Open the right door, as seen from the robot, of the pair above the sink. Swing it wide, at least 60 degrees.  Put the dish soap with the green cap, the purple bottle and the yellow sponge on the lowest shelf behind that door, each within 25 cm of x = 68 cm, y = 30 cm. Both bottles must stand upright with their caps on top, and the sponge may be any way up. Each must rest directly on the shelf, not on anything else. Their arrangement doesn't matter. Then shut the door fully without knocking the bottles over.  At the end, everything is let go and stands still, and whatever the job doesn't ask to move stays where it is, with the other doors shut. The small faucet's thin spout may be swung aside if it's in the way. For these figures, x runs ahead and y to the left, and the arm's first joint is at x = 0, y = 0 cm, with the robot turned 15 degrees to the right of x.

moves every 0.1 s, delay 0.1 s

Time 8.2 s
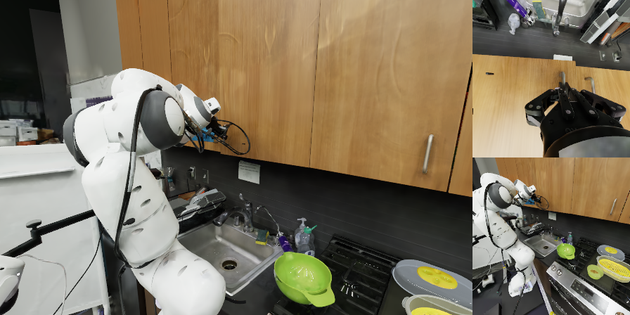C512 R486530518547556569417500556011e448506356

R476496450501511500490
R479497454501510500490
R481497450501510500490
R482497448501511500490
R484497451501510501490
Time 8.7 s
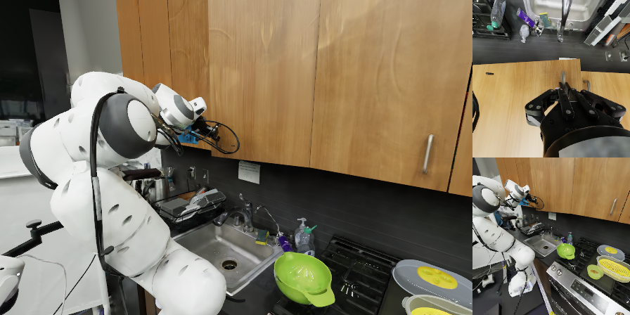C512 R478530503555555563424501565010e439511344

R487497451501510501490
R490497454501509500490
R492497459501508500490
R495497463501508500490
R497497468501507500490
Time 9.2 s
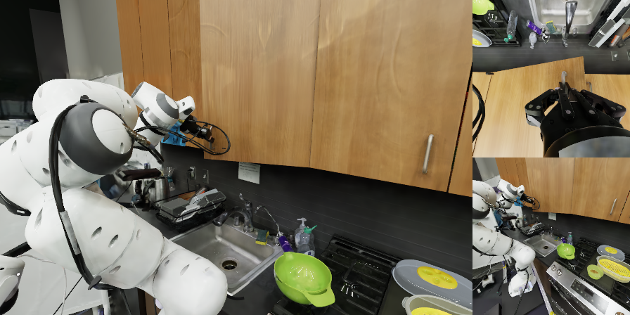C512 R474530491560555558430501571011e434515335

R498497473501506501490
R499497476501505501490
R500497478501505501490
R500497479500505500490
R500497479500505500490
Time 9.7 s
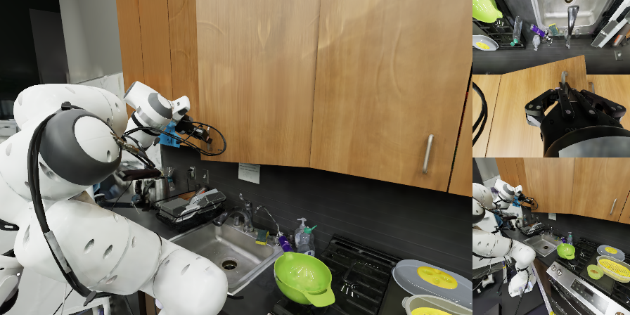C512 R473530485562554556433501574011e431518330

R501497479500505500490
R501497481501504500490
R502497484501503500490
R502497486501503500490
R502497487
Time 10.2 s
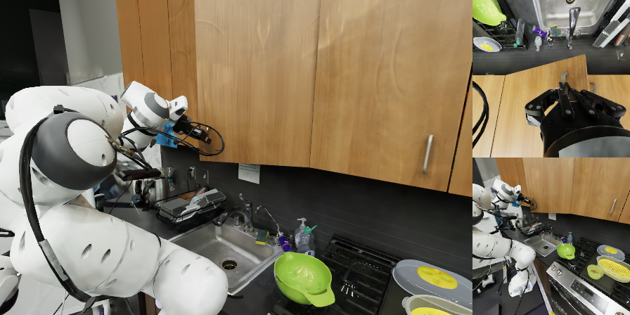C512 R472530482564554555434501575011e431519328

R503497488
R503497489
R503497490
R504497492
R504497495
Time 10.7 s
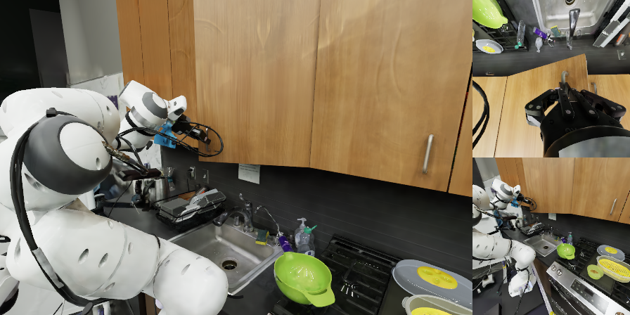C512 R472530480564555554435499576011e430521327

R505497498
R505497501
R505497502
R505497502
R505497502
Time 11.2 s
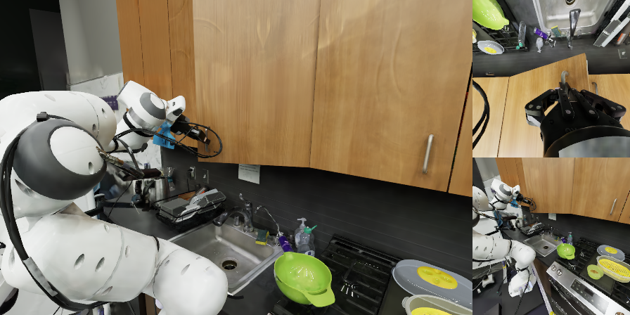C512 R472530479564554554436499577011e428522326

R505497502
R505497502499500499535
R505497502499500499535
R505497502499500499535
R502499504499499500524
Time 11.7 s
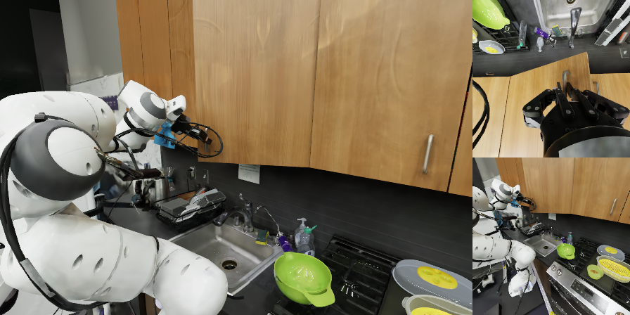C512 R473529478565554553437499578028e428522326

R495502506498498501511
R492504507499497501500
R492505507499497502500
R492506506499498502500
R493506506499498502500
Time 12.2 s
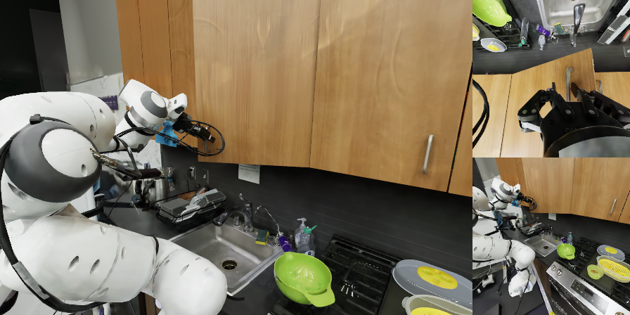C512 R475528478566553553437500578045e427523326

R495505506
R497504505
R499502503
R491493495
R483485487
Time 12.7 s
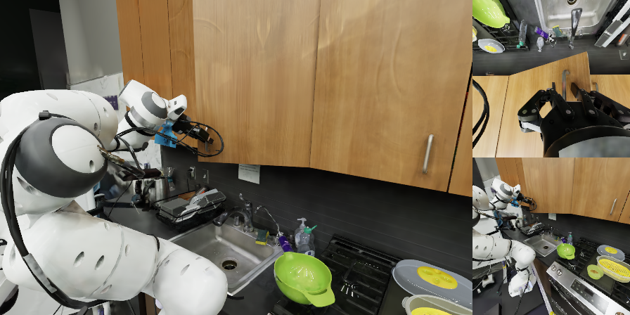C512 R473529479564555554436501577045e429521327

R470481483501503499500
R461481481502506498500
R469486485502506498500
R469495495504510496500
R471503504505514495500
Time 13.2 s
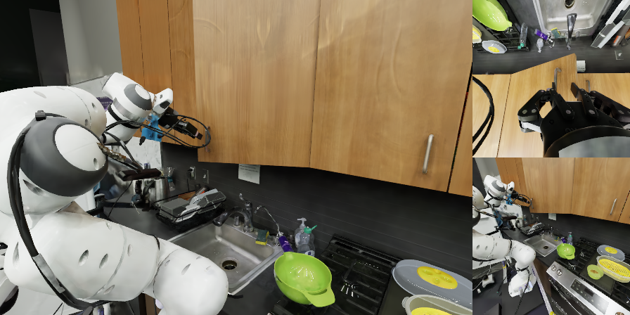C512 R460524476566554552437501578045e427522328

R471507511505517493500
R475506523505516492500
R481503534505514491500
R486500541505512491500
R495497532504509493500
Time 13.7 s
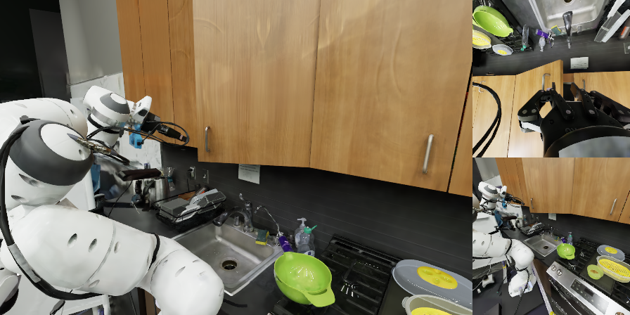C512 R447528484577546545449501586045e417525337

R505495534504508493500
R512495537504508493500
R516496542504508493500
R525499543503510494500
R534500540502512494500
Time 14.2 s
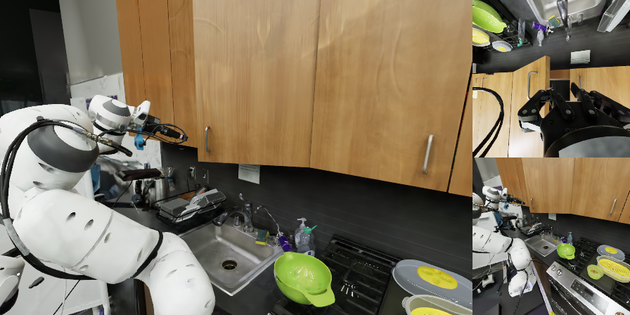C512 R447528498582540541456500590045e412526353

R540499537501513495500
R533498526501510495500
R534499523501510496500
R535500521501511497500
R540503522501513497500
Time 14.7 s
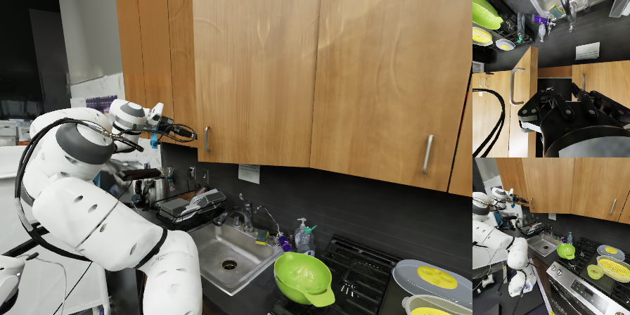C512 R459528509587538532466500594045e412527370

R533503519500511497500
R536504518500511497500
R538506517500512497500
R531506504500510498500
R523507492500508498500
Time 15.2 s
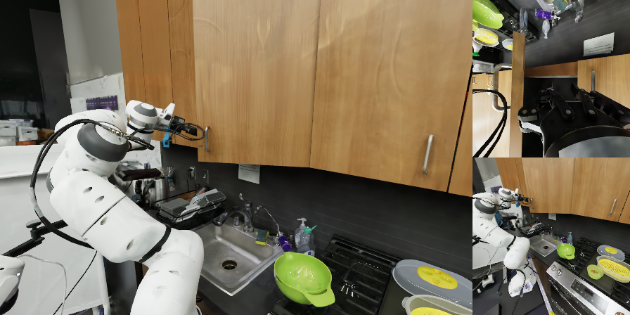C512 R469528515590537522476500597045e413528381

R515507480500508498500
R510508472500508498500
R515509462500512498500
R521510454500515498500
R520510461500513497500
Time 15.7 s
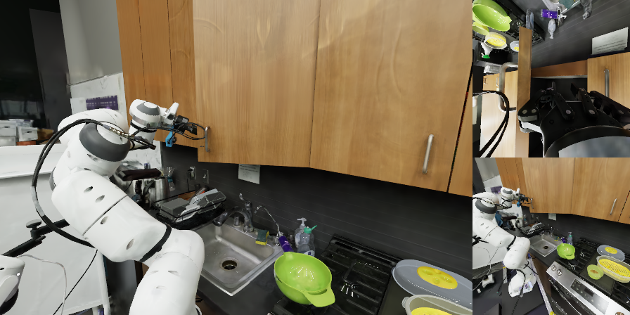C512 R474528509591539514485500599045e414528382

R526510456500516497500
R529509453500518496500
R527508454500518496500
R526507451500518495500
R525506449500518495500
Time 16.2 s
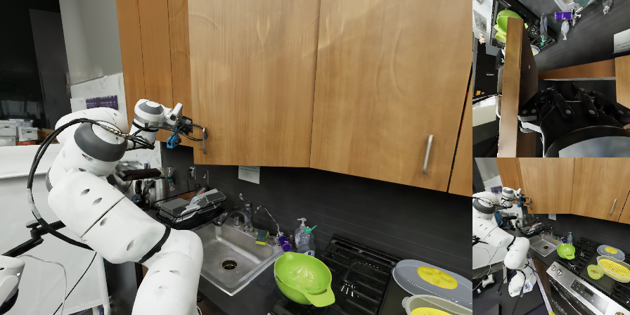C512 R482530495591541498502501600045e413528379

R522506451500517495500
R522505448500517495500
R522506447500517496500
R521506449501516496500
R523506448501516497500
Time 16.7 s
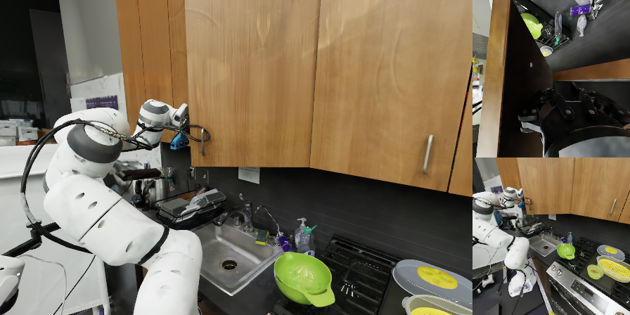C512 R489531480589541482519502598045e412528377

R525506447501517497500
R524507450501516497500
R526507450502516498500
R528508450502516499500
R526507452502516499500
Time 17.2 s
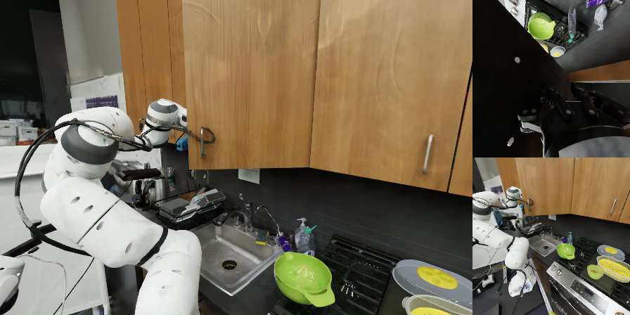C512 R499531467584543468535502594045e412527376

R528507452502515500500
R530507452503515501500
R527507457503513501500
R529508457504511502500
R530508457504510503500
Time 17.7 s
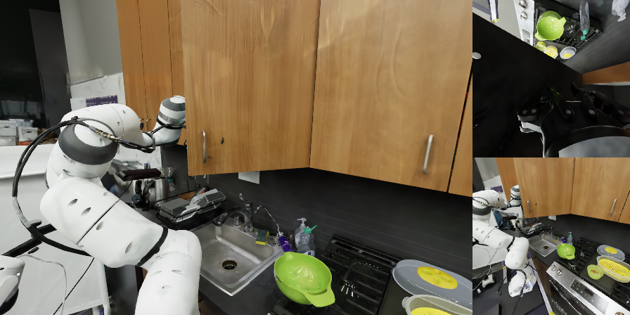C512 R509532454577548458547501588045e414526375

R531509458505508505500
R533509459505505506500
R531510463505502507500
R528510467505499507500
R524511472505497507500
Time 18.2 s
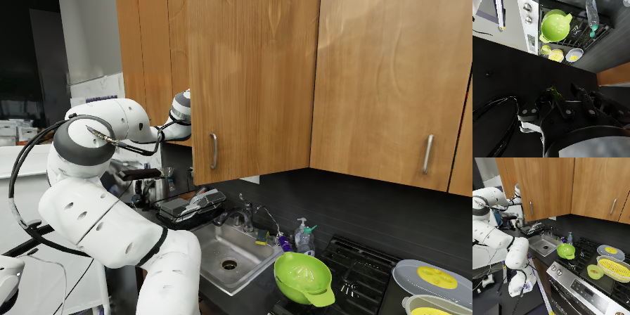C512 R520533442569557456553500585045e415524372

R521511476505496507500
R509513489503497504540
R500514500502498502540
R494514508501499500540
R492512510501499499531
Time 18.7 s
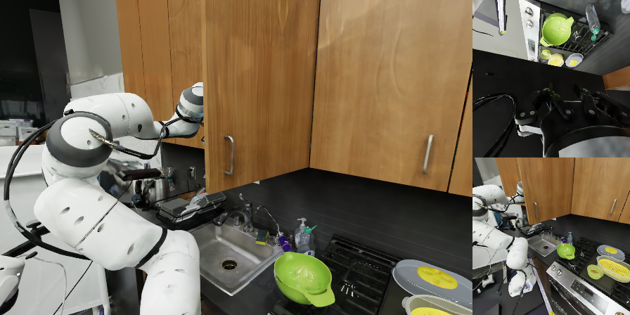C512 R524535439566563460551501586064e417522368

R495510507501500499518
R496508505501501498505
R496507504
R496507505
R495507506
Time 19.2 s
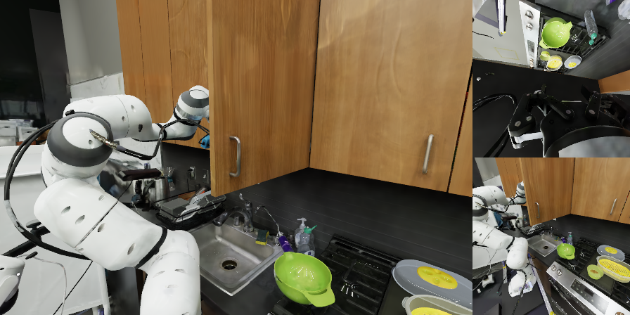C512 R521538442567563461549502587089e416522368

R495507506
R497505504
R499504502
R500503500502502499500
R501502499502502499500
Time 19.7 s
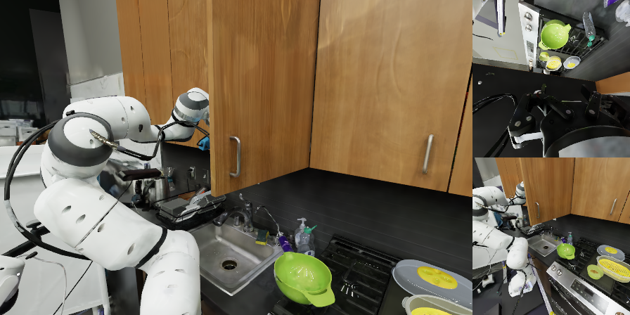C512 R519539444568563461548502587089e416523368

R501502499502503499500
R501502499502503499500
R501502499
R502501498
R501500498
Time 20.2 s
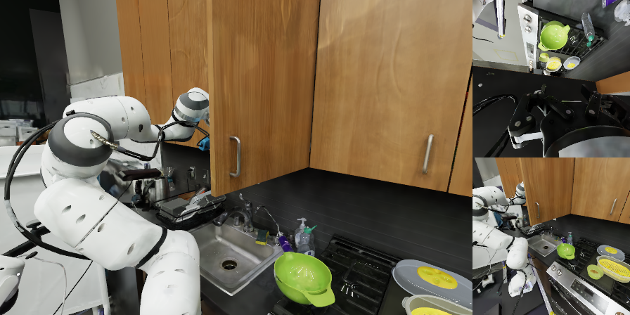C512 R519539444567563461550500587089e416523368

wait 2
R499498499
R499498499
R499498499
R499498499
R499499498
hold
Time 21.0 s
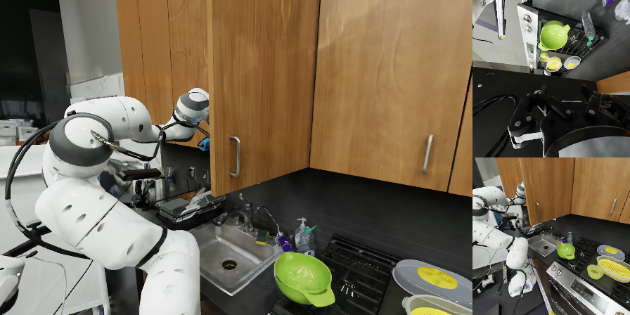C512 R520539444567563461551500586089e416523369

hold
hold
hold
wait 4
R501503502499498501500e500500500
R501510509499496501500e498502503
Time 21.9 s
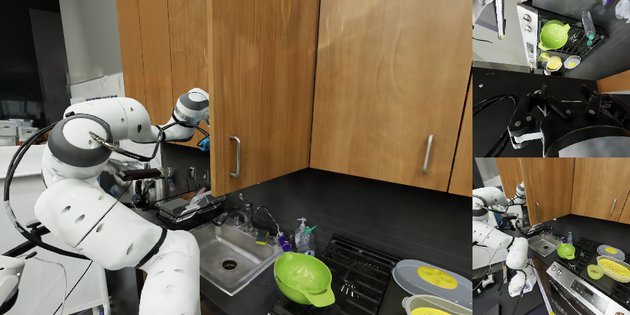C512 R520539443567563461551499586089e415523369

R502520521499492502500e496505507
R505532534499488502500e493509512
R509543544499485502500e490513517
R511554550499482502500e487517522
R514562553499481502500e485521526
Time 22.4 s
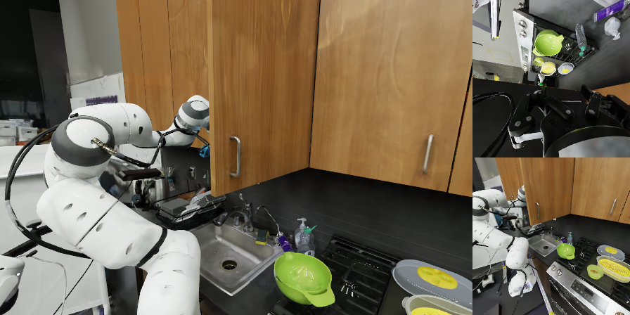C512 R520553456568567470538502592089e414526374

R516568554499480501500e484525529
R518572552499479500500e484528531
R521575547500480499500e484531533
R525575540501481498500e485533533
R529572532502482496500e487535534
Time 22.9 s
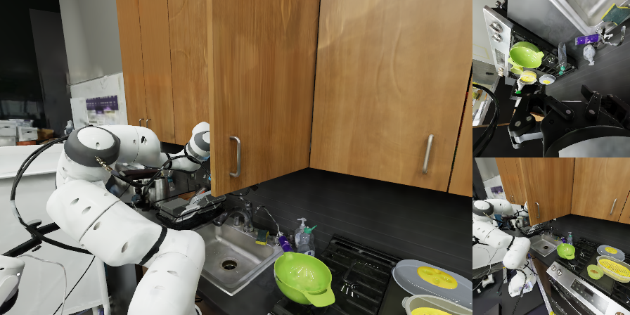C512 R526584476570571488514503599089e410534386

R532567523502484494500e489535533
R535561514502486492500e492535532
R535553505502487491500e494534530
R535545498502489490500e496533527
R532535492502491489500e497531524
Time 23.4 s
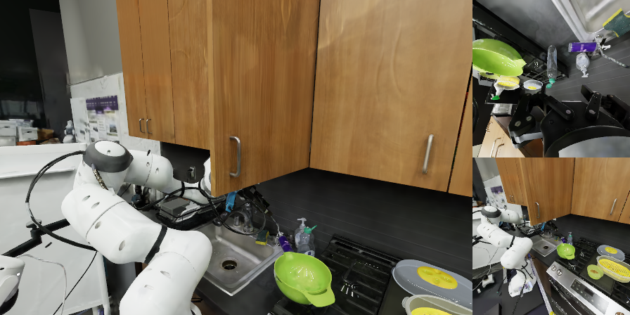C512 R542611480574567501498501600089e409545400

R528527489502492489500e498528520
R523519488502493489500e498524516
R517513490501493490500e498520511
R509507494501494492500e497515507
R501502502501495494500e496509502
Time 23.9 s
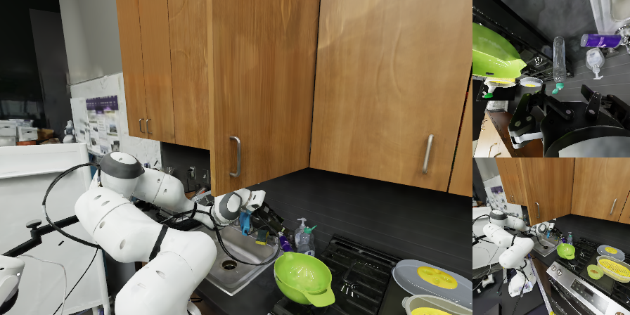C512 R555621471581558504494501600089e410554408

R494497509502495496500e495504497
R489495515502495498500
R486495517503496499500
R486496517502496499500
R486496517502496499500
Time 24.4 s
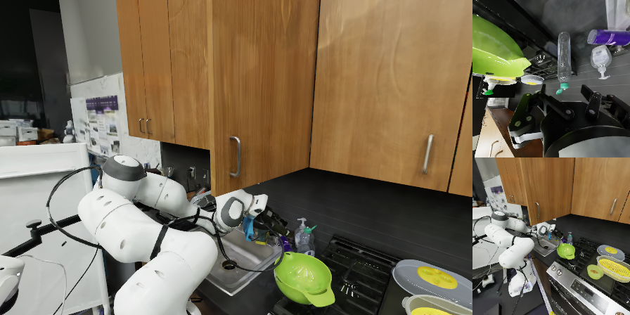C512 R558622468583555504493502600089e410556410

R486496517502496499500
R486496516502496500500
R489497512502497500500
R493498507
R498498502
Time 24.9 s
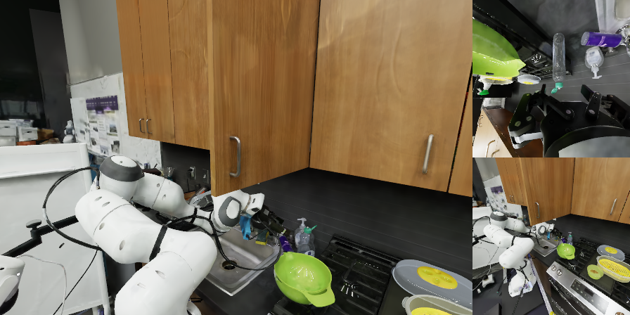C512 R554621473583555509489501599089e409556409

R501499499
R503499498
R503499498
R503499498
R502499498
R502500498
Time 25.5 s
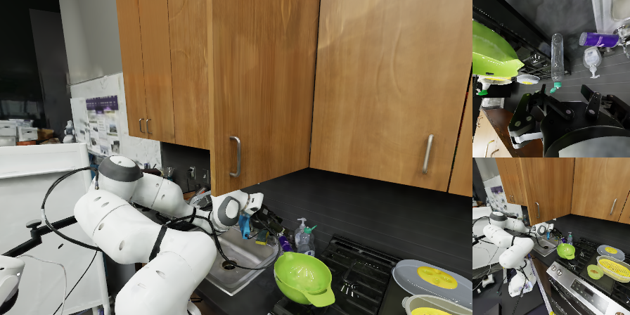C512 R554621473583554509489500599089e409556408

R501501498
R501501498
hold
hold
hold
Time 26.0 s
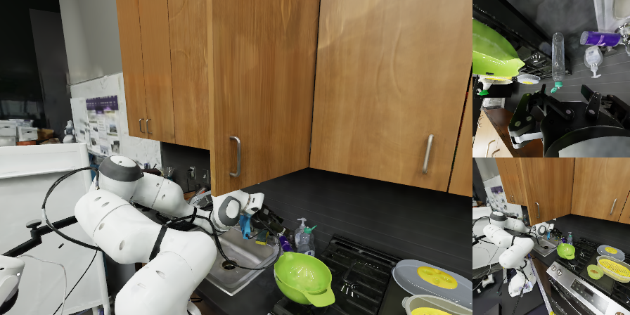C512 R555621472583554508490500599089e410556409

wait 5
R508510502
R518519503
R528529504
R536535507
R532530510
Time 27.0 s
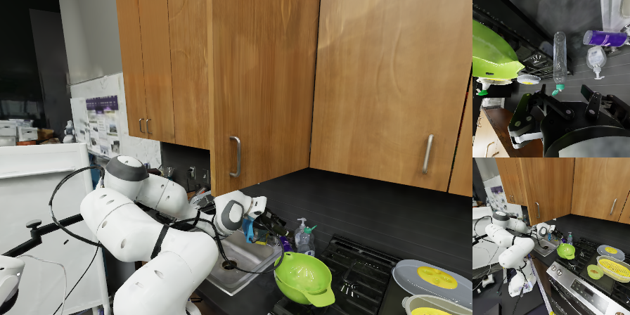C512 R560626471584553508490501599089e414557414

R531528512
R528526514
R526525514
R524523513
R521519511
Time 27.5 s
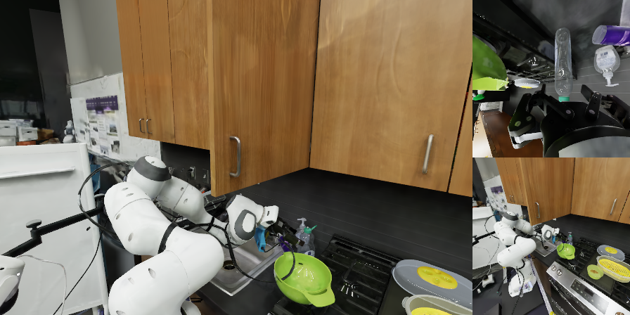C512 R572635473584553508491500600089e426559424

R518515510
R515513510
R511511510
R510510510498498502500
R509509509498498501500
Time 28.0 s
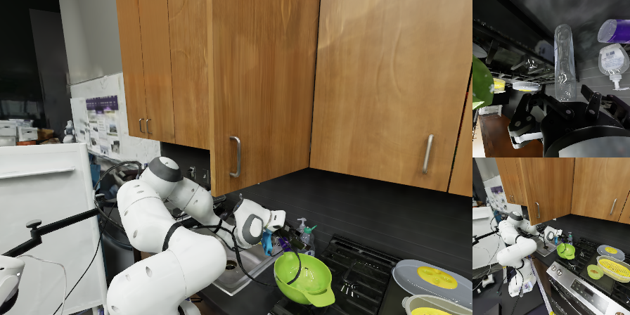C512 R578639474584554508492498600089e433560429

R507507509498497501500
R507507508498497501500
R508508507497498501500
R507507507497498501500
R507506508498498501500
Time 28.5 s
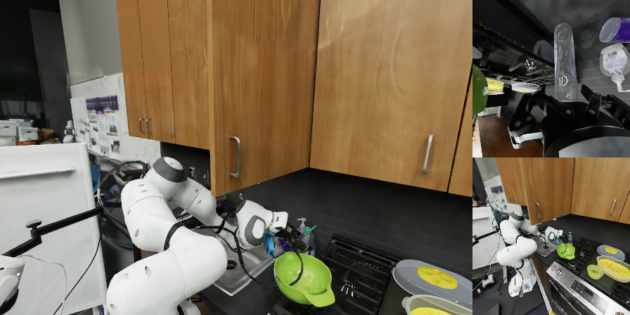C512 R579641474584554508492498600089e435561430

R505505508498498501460
R504505507497498501460
R503504507497497501460
R502504507497497500460
R502504506498498501460
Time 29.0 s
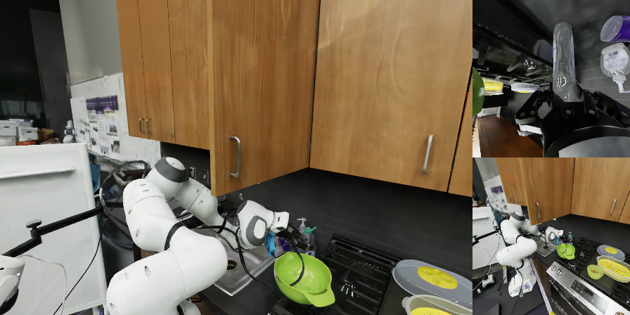C512 R580641474584554508491498600052e437561431

R502505506498498501460
R502505505498498501460
R502504504499499501460
R500504503
R499504501
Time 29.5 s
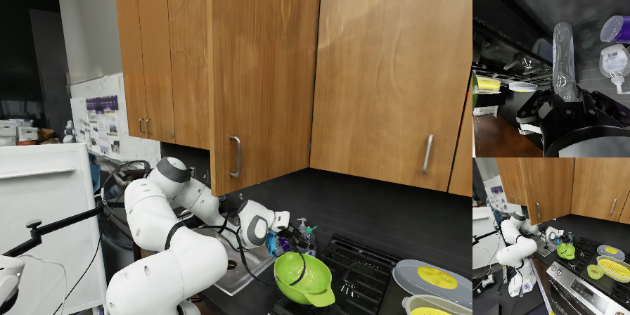C512 R581641476584554509489500599052e438561431

R498504500
R497504500
R497504500
R497504500
R497504500
R497504500
R497504500
R497504499
R497504499
R497504499
R494491498
R491477497
R488461497
R486445495500500501490
R483432493499499501490
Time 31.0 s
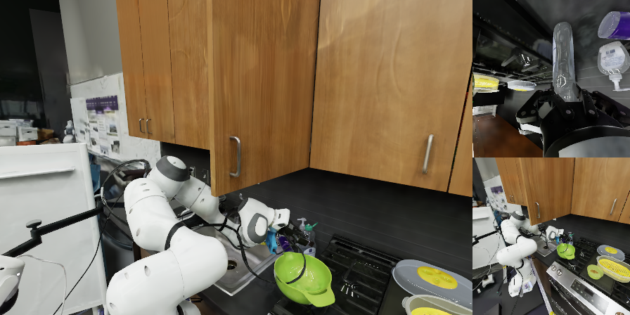C512 R581635478584553510488500599052e436557429

R480427491499498502490
R467429493500495503490
R455433497500492503490
R442441502500489504490
R434448505500487504490
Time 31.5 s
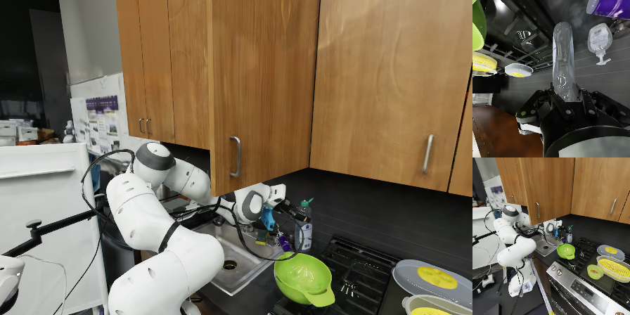C512 R575610481584552516481501598052e428546419

R429453506499486504490
R428455507499485504490
R429457507499485503490
R430458508499485503490
R431459509500485503490
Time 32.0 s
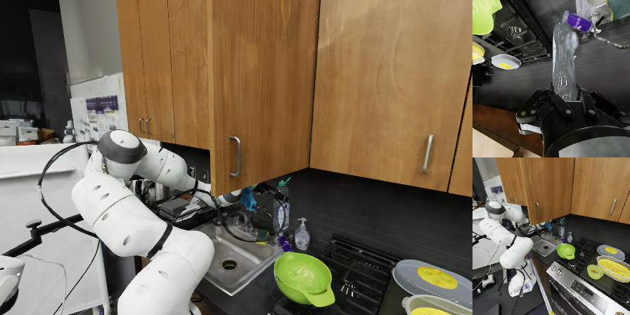C512 R548589488578553534460501592052e415534395

R432459510500484503490
R434458511500485502490
R436456511499485503490
R440453512499486502490
R443447514499486502490
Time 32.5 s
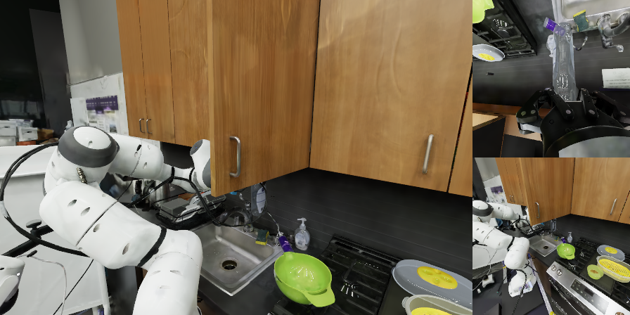C512 R525575494570553547443501582052e409531376

R447440516500488502490
R451435517500489502490
R457430518500491501490
R461426518500492501490
R466424517500493501490
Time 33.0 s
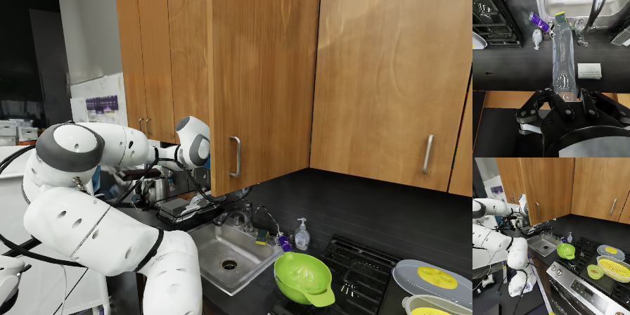C512 R506551504561554559430501572052e410528365

R470422517500494501490
R476421517500495501490
R482420519499496501490
R491419520499498502490
R498418521499498503490
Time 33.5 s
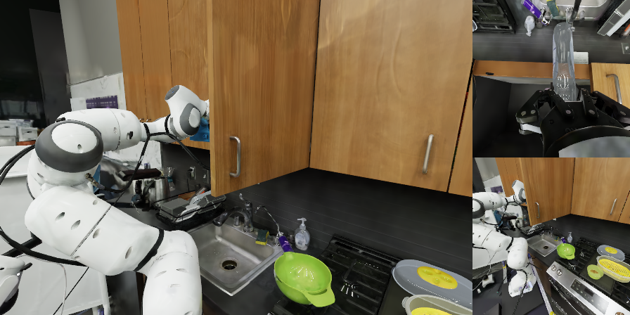C512 R496522511559552562426502568052e413525367

R503418521500499503490
R504420521500499503490
R502435519500499503490
R500448516500500504490
R497468510500500504490
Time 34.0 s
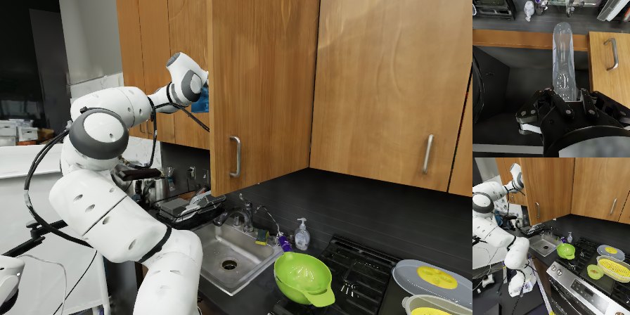C512 R499496517559552562426503568052e422520376

R494483505501500504490
R492493502501500503490
R491498500
R492500499
R492499498
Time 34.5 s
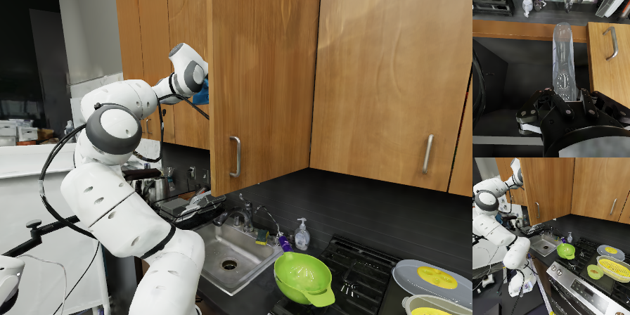C512 R499492519558552563426502567052e426518380

R494499498
R495499498
R497500498
R498500498
R499501498
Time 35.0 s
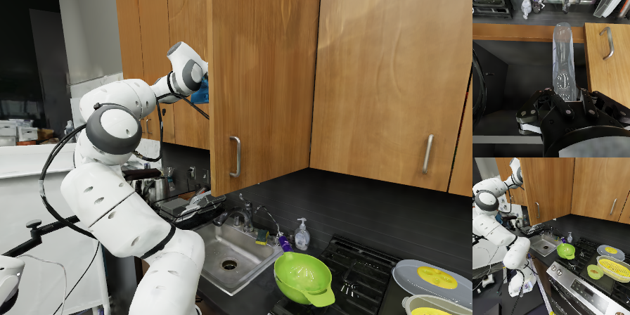C512 R498492519558553562426501568052e426518380

hold
hold
hold
R501501498
hold
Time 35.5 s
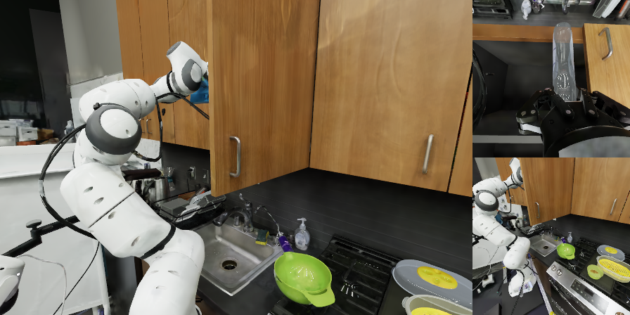C512 R497491519557553562426500568052e426518379

R501502500
R501502500
hold
hold
hold
